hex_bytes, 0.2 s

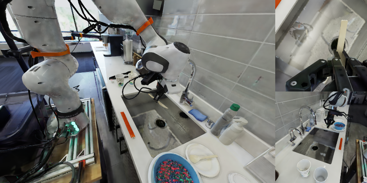R 139 401 502, -8 95 29, 53 -21 83, 10. Camera 746, 3 57 82, 100 -5 0

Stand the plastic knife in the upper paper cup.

9258A78177C9860886FF8
